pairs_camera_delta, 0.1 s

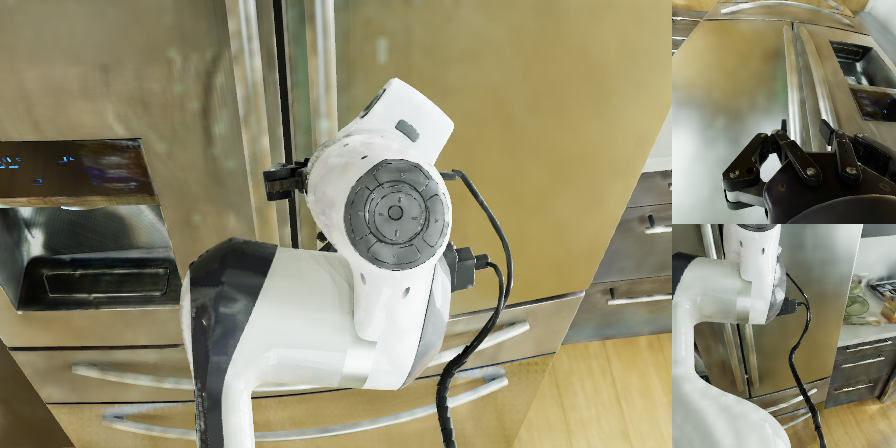R -5 -56 985, -13 -15 98, -98 14 -11, 52. Camera 1414, 0 -50 -87

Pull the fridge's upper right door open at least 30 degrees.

position x=+7 y=-5 z=-2 rotation rx=+0.6 ry=+0.9 rz=-0.5 grip=-1
